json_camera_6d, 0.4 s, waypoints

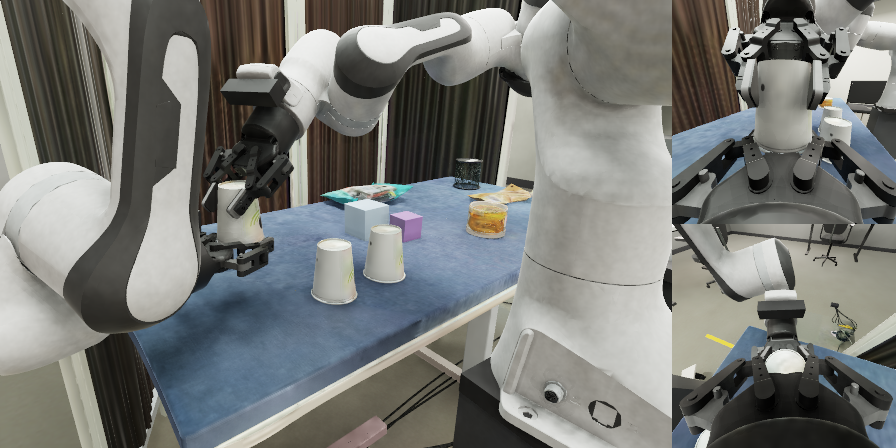R -152 -29 535, -41 83 -38, -85 -19 50, 42. L -132 26 593, 49 -21 85, 87 16 -46, 61. Camera 302, 0 -95 -32
{"right": {"position": [-0.152, -0.029, 0.535], "rotation": [-0.336, -0.529, -0.779, -0.847, -0.191, 0.495], "gripper": 0.042}, "left": {"position": [-0.132, 0.026, 0.593], "rotation": [0.036, -0.966, -0.255, 0.873, 0.155, -0.463], "gripper": 0.061}}

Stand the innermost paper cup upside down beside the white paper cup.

{"right": {"position": [-0.151, -0.028, 0.535], "rotation": [-0.338, -0.529, -0.778, -0.847, -0.190, 0.497], "gripper": 0.043}, "left": {"position": [-0.132, 0.026, 0.593], "rotation": [0.040, -0.967, -0.251, 0.871, 0.157, -0.466], "gripper": 0.080}}
